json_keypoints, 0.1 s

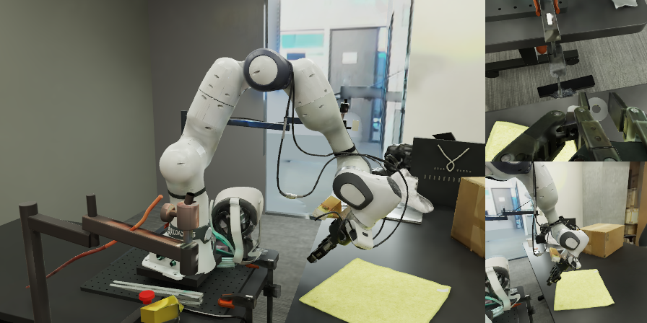R 338 170 70, -64 12 -76, 16 99 2, 24. Camera 530 -941 613, -35 91 -21, 93 36 0
{"arm": {"points": [414.8, 155.7, 161.6, 334.7, 148.6, 69.9, 341.5, 191.7, 71.0]}}

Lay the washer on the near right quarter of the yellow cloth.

{"arm": {"points": [456.8, 127.4, 160.7, 375.8, 128.7, 71.6, 378.6, 148.5, 71.6]}}
